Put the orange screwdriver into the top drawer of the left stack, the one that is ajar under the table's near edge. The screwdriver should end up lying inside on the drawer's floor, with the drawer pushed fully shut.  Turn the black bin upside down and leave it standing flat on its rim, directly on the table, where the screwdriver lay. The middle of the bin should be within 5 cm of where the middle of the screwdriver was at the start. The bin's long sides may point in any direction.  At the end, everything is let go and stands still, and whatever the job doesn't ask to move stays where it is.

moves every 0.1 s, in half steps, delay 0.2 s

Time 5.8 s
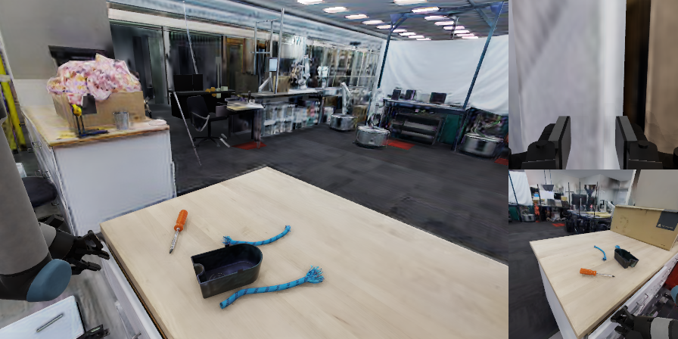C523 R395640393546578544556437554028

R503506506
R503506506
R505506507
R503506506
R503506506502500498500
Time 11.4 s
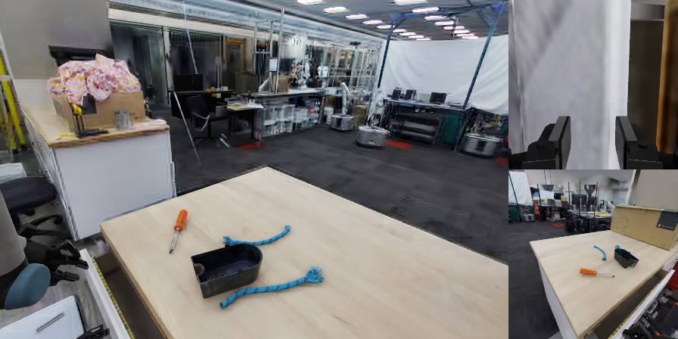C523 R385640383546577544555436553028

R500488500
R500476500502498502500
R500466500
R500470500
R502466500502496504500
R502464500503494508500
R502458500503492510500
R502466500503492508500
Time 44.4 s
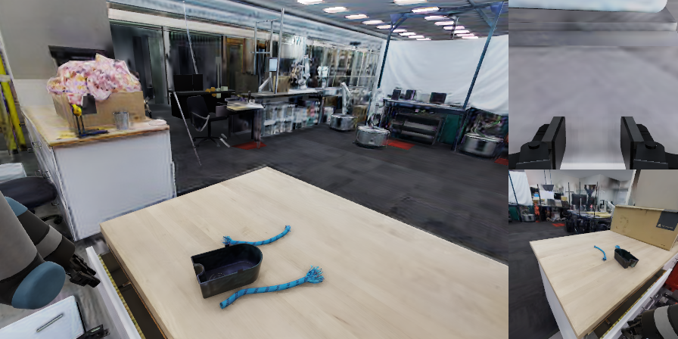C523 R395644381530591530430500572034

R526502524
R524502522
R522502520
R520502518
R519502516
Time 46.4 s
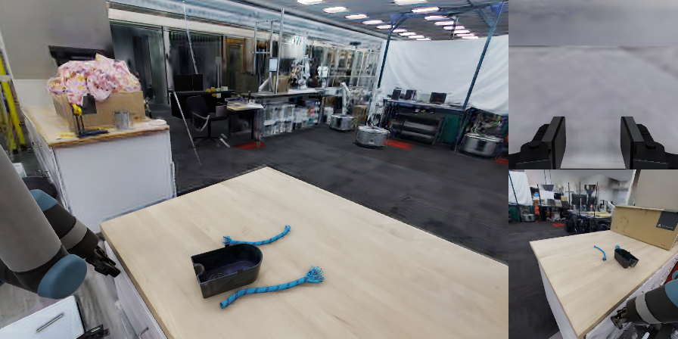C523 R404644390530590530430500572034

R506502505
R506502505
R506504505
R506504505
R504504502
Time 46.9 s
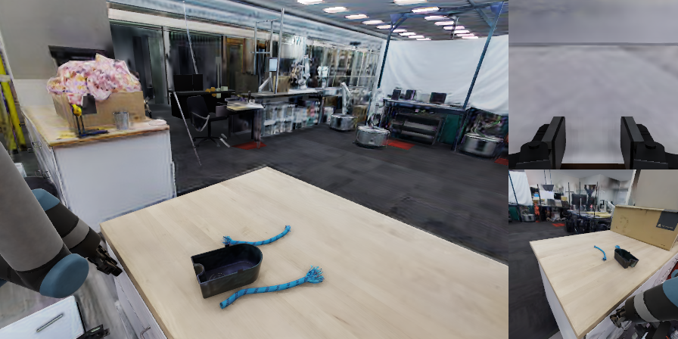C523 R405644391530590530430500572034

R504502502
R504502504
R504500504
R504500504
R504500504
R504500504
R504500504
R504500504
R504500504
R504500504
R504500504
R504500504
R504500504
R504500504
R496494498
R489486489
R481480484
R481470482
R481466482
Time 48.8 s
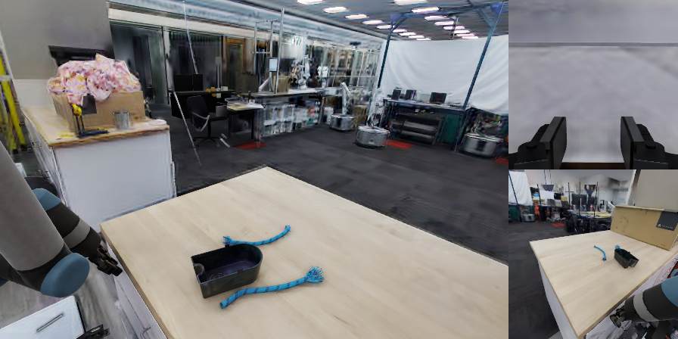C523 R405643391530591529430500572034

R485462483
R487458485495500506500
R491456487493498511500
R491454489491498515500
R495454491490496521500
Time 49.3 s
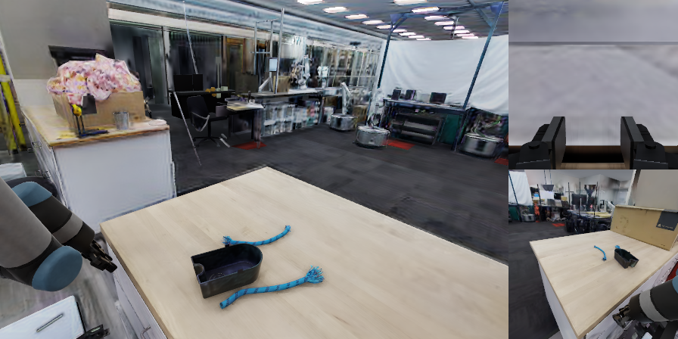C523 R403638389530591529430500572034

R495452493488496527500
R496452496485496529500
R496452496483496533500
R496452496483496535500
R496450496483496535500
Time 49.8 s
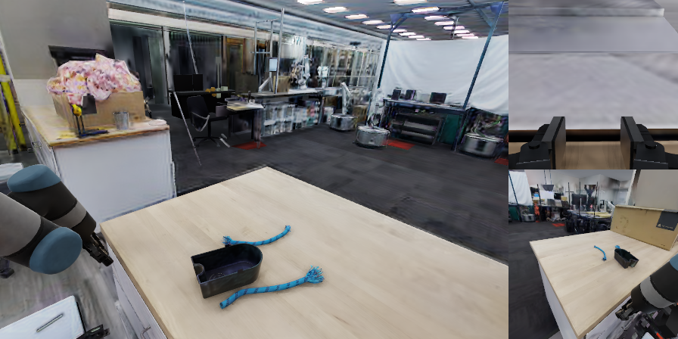C523 R402630388518596524429495571034

R496450498483494535500
R496450498483494537500
R496450498483494537500
R496450498483494537500
R496448498483496537500
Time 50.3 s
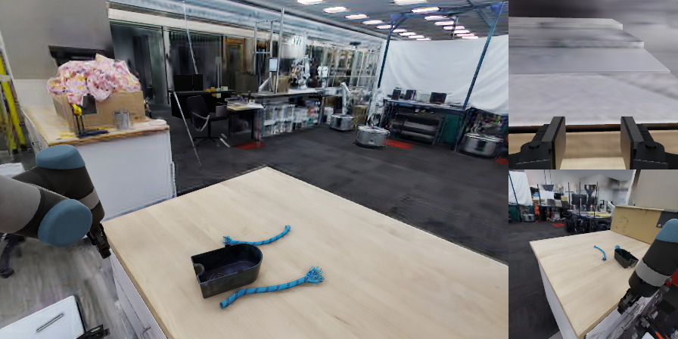C523 R402623387499599515429489569034

R496448498483496535500
R496448498483496535500
R496448498483494535500
R496448498483494537500
R496450498483494537500
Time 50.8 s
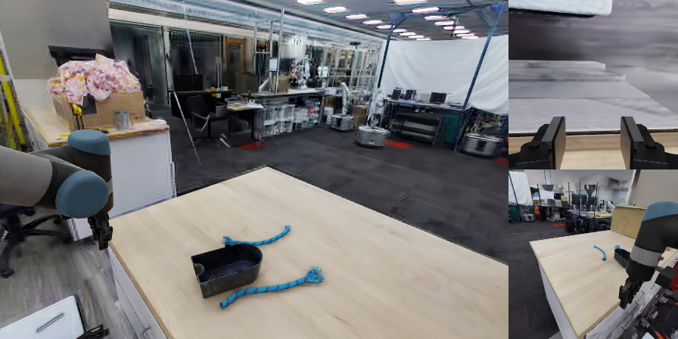C523 R401615387481598506430482569034

R496450498483494537500
R496450498483496537500
R496450498483496537500
R496450498483496537500
R496450498483494537500
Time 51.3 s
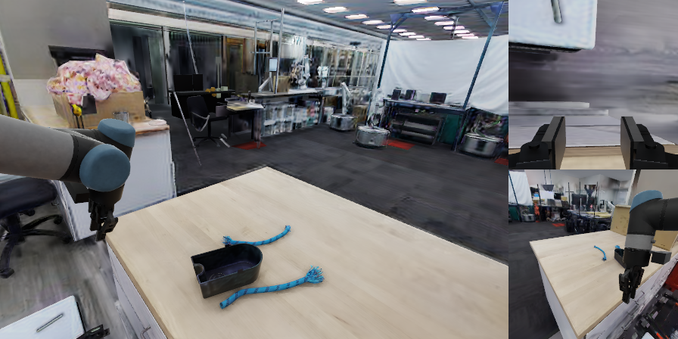C523 R401608387463593497431475568034

R496462498486496527500
R498474498490498519500
R498486498495498512500
R500494500497500506500
hold
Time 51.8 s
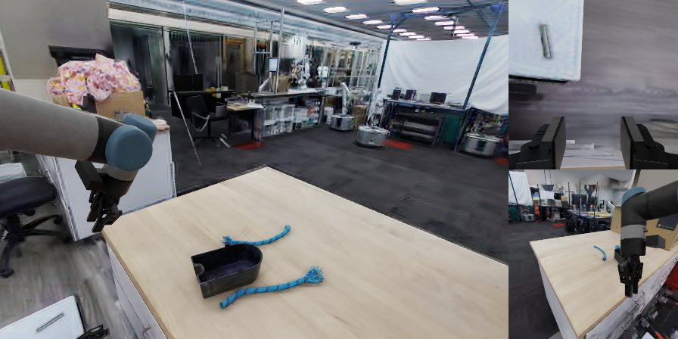C523 R400602387451587490434471569034

hold
hold
R522500504498502500500
R583498511492508499500
R675496514484514499500
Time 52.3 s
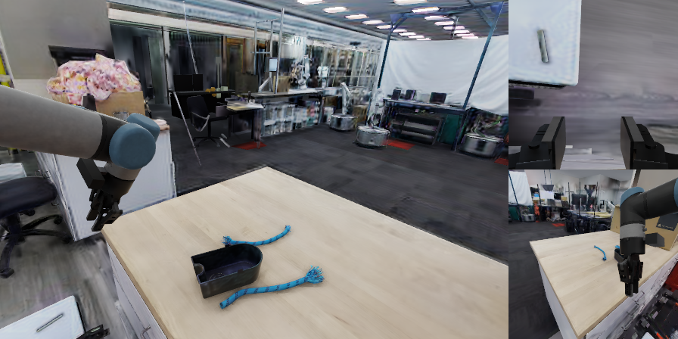C523 R400601387449586489434470569034

R779498503476522500500
R747498498478520500500
R812506468474524504500
R736506465480518502500
R794516428477522506500
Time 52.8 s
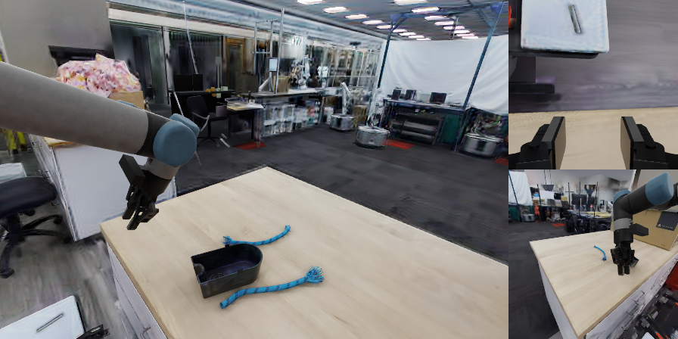C523 R430601388448584486441477577034

R725514436484518505500
R771524394479522508500
R705520410483516507500
R732528376481518510500
R723532359483518513500
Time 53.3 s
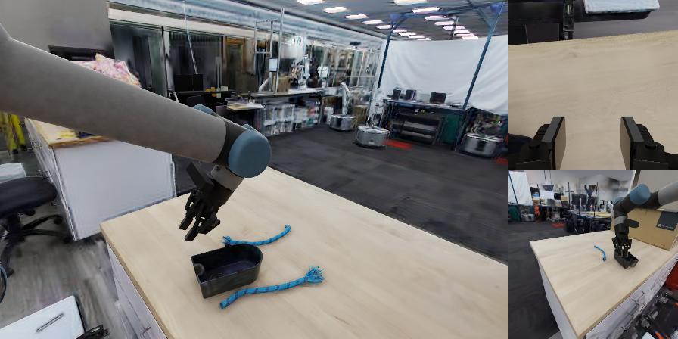C523 R465602380444581483449483584034

R675528383487514511500
R640524398489510509500
R586516431493506505500
R552510458
R526506476
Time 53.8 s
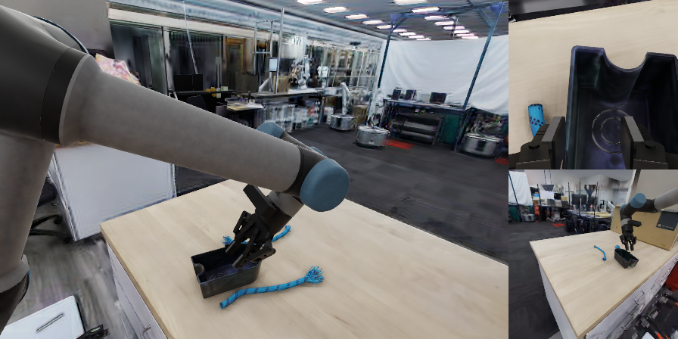C523 R496607362438576482457487590034

R513504487
R507502495
R502502496
hold
hold
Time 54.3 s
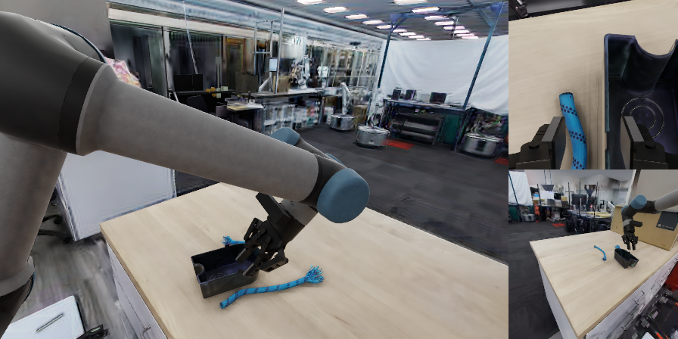C523 R499607359437576481458488590034

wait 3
R490508503
R481514506
R473520510
R467524509
R465526509
R465526507
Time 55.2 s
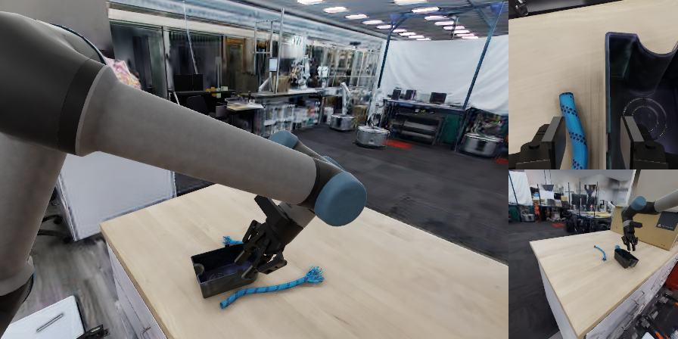C523 R498610359438576481458488590034

R468526503
R470526501
R472524500
R474522498
R480516498
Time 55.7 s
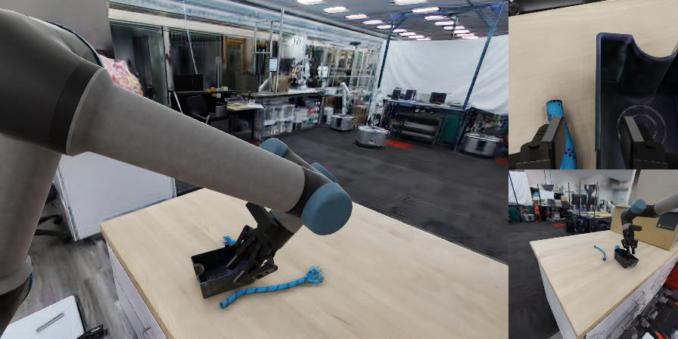C523 R494614359438576481458488590034

R482514498
R484512499
R484512499
R484512499
R484510501
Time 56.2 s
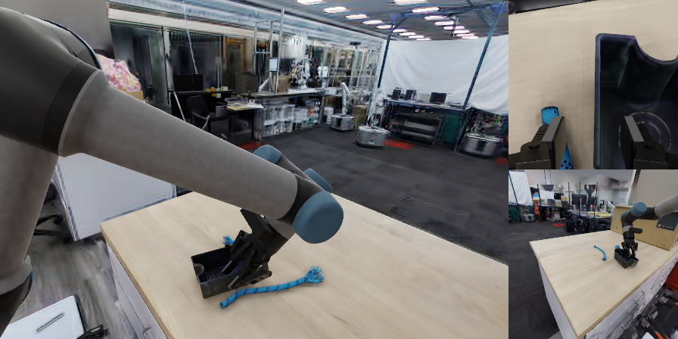C523 R491617359438576481458488590034

R486510501
R488506501
R490504501
R490504501
R492502501
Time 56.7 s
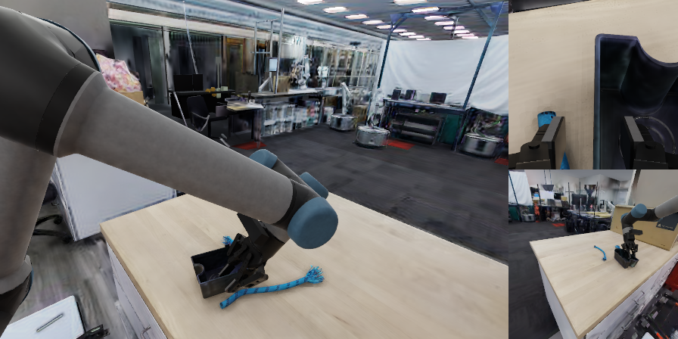C523 R489619358438576481458488590034

R494502501
R494500501500502500466
R496498502500502500466
R496498502500502500466
R496496502
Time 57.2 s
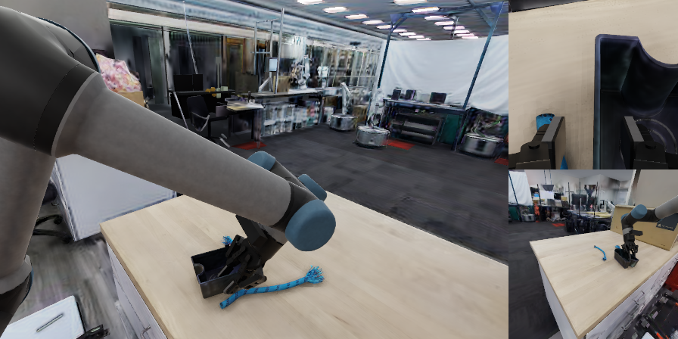C523 R489620358438576481458488590034

R498496502500502500478
R498498502500500500493
hold
hold
hold
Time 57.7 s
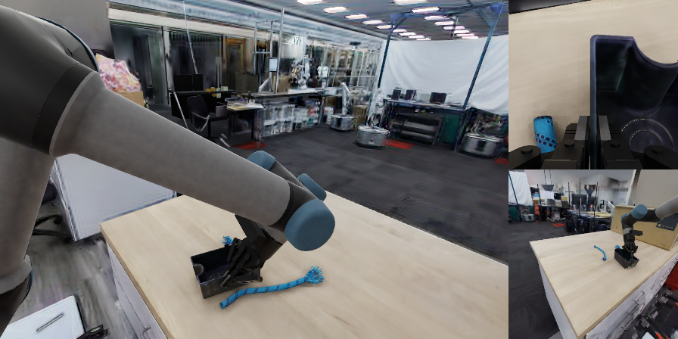C523 R488619358437576481459488590004

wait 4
R500488500
R500476500
R502476500
R502480500
R504486500
R504492500
R504494500
R504496500
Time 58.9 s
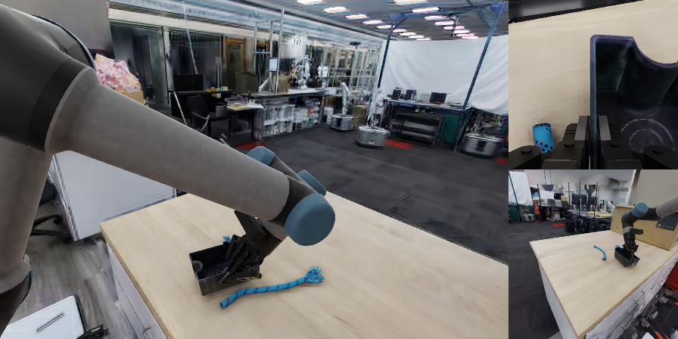C523 R488617358437575481459488590004

R504496500
R504498500
hold
hold
hold
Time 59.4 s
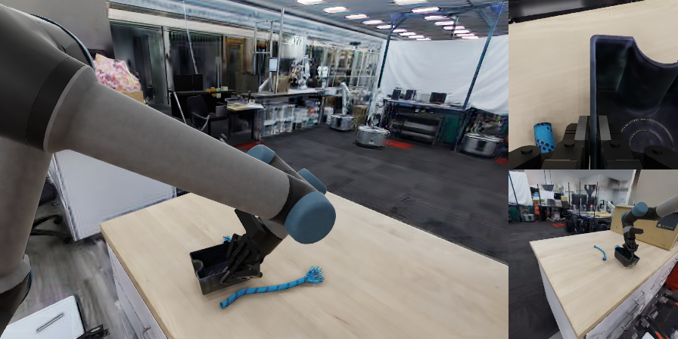C523 R488616358438576481458488590004

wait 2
R494492503505496490496
R487482507510490481496
R483476511512486475496
R477472514517482467496
R472472518519478464496
R474476516519480468496
R472480518521478466496
R470482517523476464496
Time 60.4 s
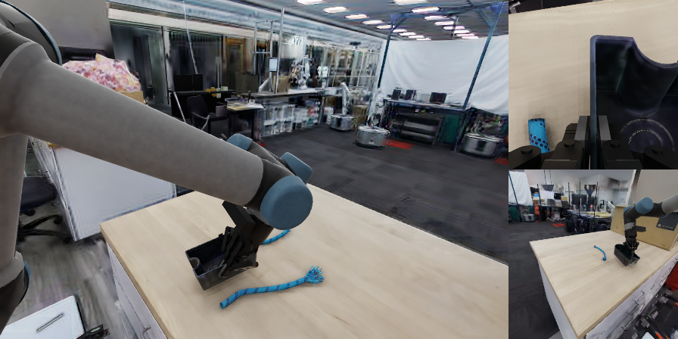C523 R486612360452586483449488585004

R470484519528472460496
R468484523532470459496
R468486525534468457496
R468488525536468457496
R469490527538468457496
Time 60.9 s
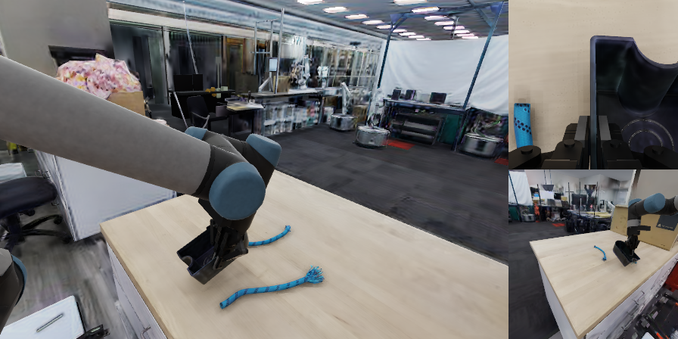C523 R482609363472596491436489576004

R471492528540468459496
R471494530542468460496
R473496530544468462496
R475498532543468464496
R475500532545468464496
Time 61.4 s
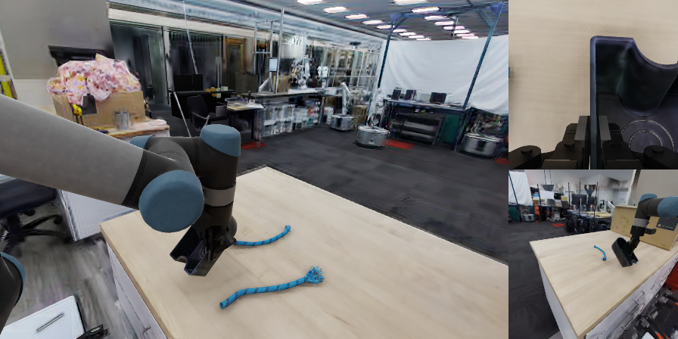C523 R479607367492600506423490563004

R477504534545468466496
R477506536547468468496
R482506526536476475496
R484510527534478479496
R486512525532480481496
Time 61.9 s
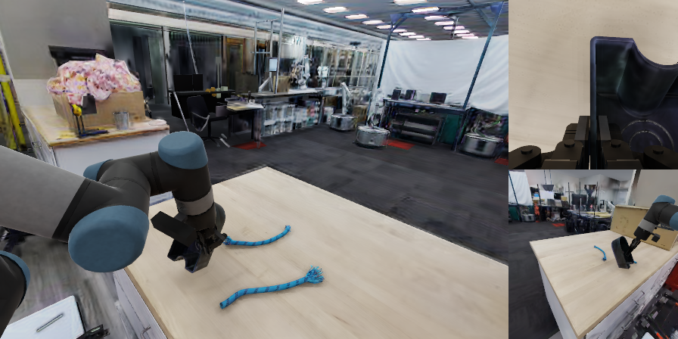C523 R476607373508595531411493546004

R486512525532480483496
R486514523529482485496
R488516521527484486496
R488516519523486488496
R488518517521488492496
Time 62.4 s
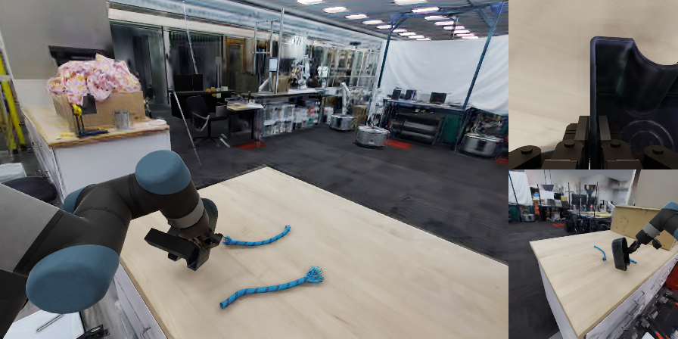C523 R474608376513587547407495536004

R491518515519488492496
R491516513516490495496
R491516511512492495496
R493516509510494497496
R493516507508496499496
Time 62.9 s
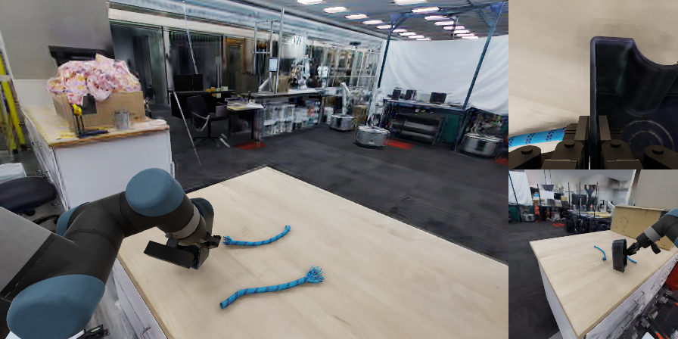C523 R473609379515581556404497529004

R493516505508496499496
R494516503506496501496
R494516503506496501496
R494516503
R494514503504498500496
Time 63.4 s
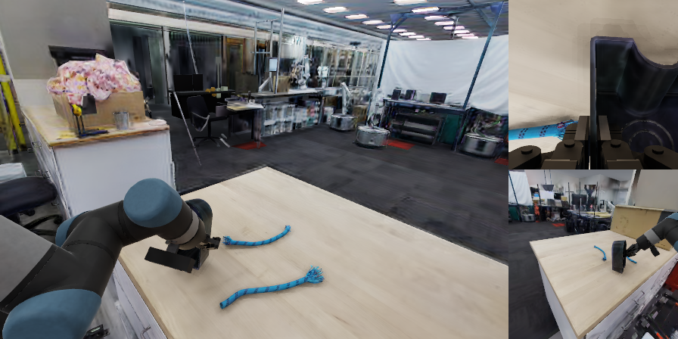C523 R473611380515579560404497527004

R494514503
R494514503504498500496
R494514503
R494514503504498500496
R494512501
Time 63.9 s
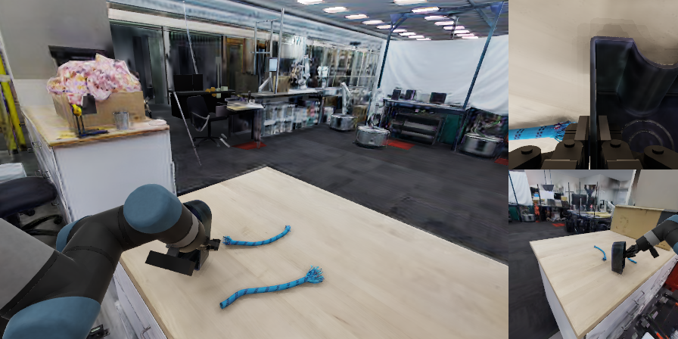C523 R473612380514578561403497526004

R496512502504498500496
R496512502504498500496
R496512502
R494510501
R494510501504498500496
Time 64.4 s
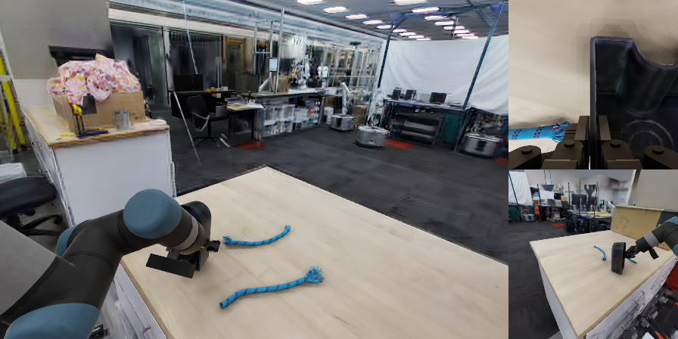C523 R473613381514577563403498525004

R494508501
R494508501
R496506502
R496506500
R496504500
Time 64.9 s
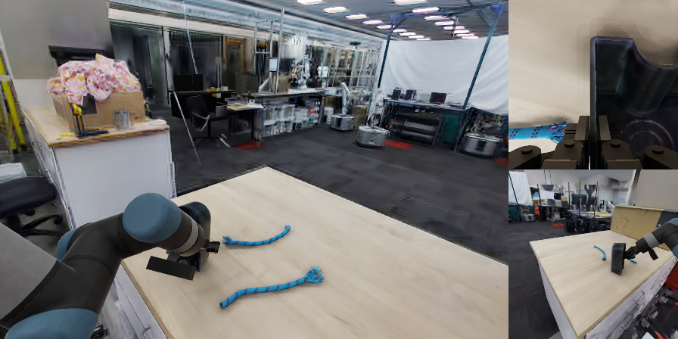C523 R472614381514575564403498524004

hold
hold
hold
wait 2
R502500500498500500530
R502500500498500500530
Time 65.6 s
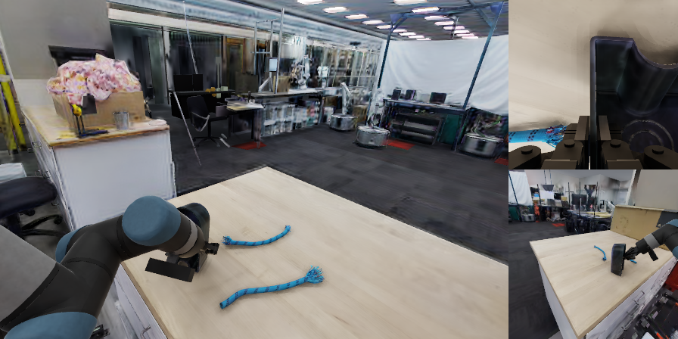C523 R472615381513575564403497524004

R502498500500500500530
R502498500500500500530
R502498500500500500521
R502498500500500500505
hold
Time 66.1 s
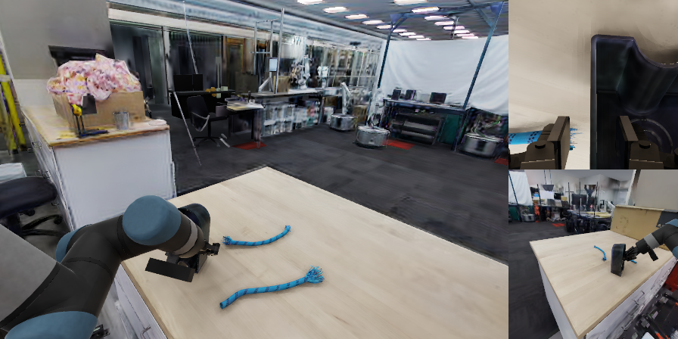C523 R472615381513576564403497524034

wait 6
R497492492
R495484484
R494476475
R494478477
R492474475498500500500
R490472475
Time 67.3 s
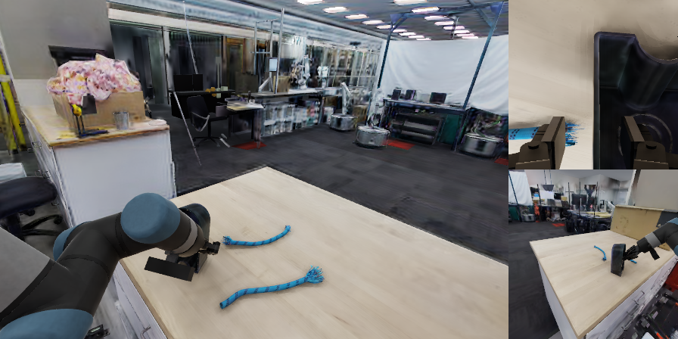C523 R472612379514576564403497524034

R488470473494500501500
R490474479
R488470481488502503500
R487468485484502503500
R485464487478504504500
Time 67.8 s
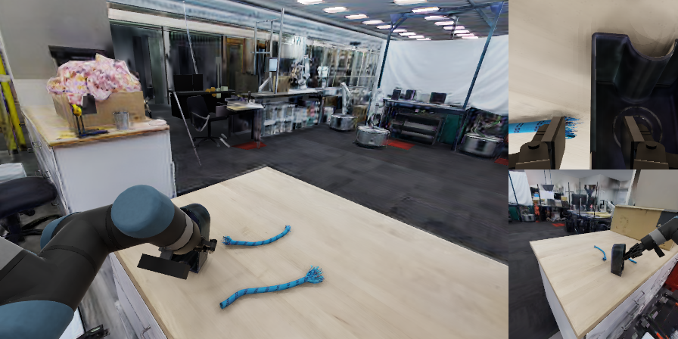C523 R470608375513577562403497524034

R487468491480502504500
R484466495475504506540
R484464499471504507540
R482462500467506509540
R486468501471504507540
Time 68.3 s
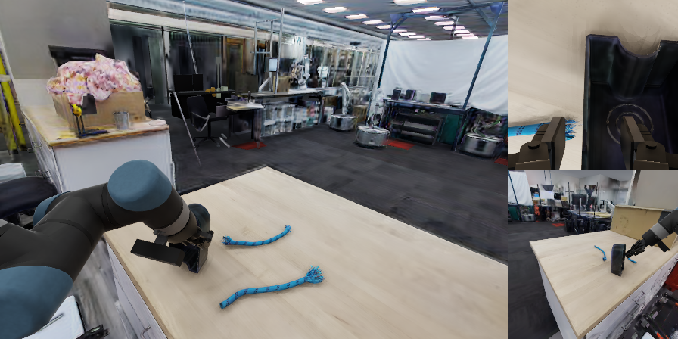C523 R469604374513583554403498526034

R484468505467504507539
R483466507465504509524
R483466509463506509511
R483464513459506510510
R482464517455506512500
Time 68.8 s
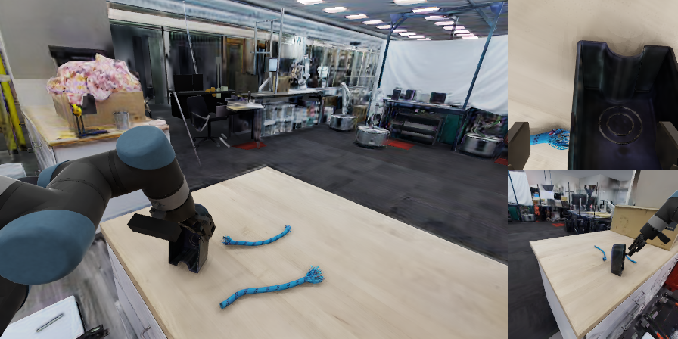C523 R466598374510592538404498529082

R484468517459506512500
R486470521455506514500
R486470523453506514500
R488474521459504512500
R490476525455504514500
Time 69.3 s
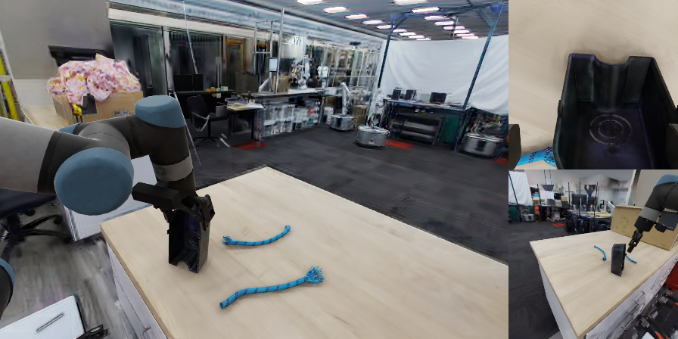C523 R464593376505598519405499532085

R491478529450504516500
R494484526459502514500
R497488530454502516500
R499492532450502516500
R503498536448502517500
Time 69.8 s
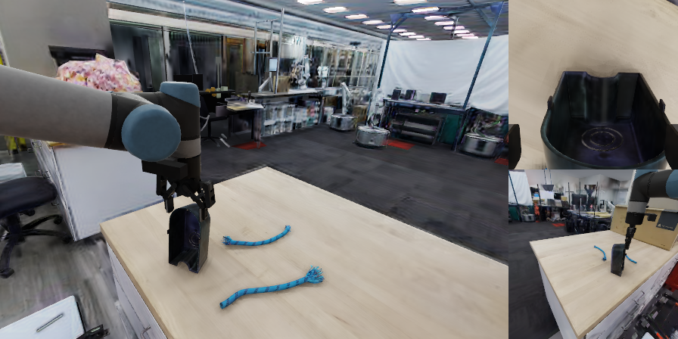C523 R463589380497600493406499534085

R505502537446500517500
R505504535452500516500
R505506533456500516500
R507508529461500515500
R508508527465500513500
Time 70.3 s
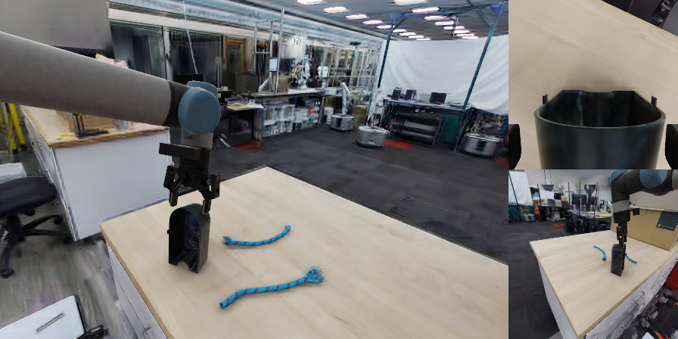C523 R463589385488594468406500535085

R508510525467500511500
R506510523471500511500
R506508523473500510500
R504508520475500510500
R504508518477500508500
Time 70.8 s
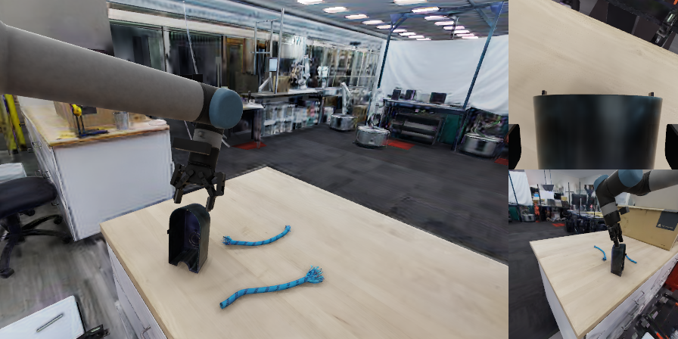C523 R464589389482586453406500535085

R505508516479500508500
R505508514479500506500
R503506512483498507500
R503506512485498507500
R503506510486498505500
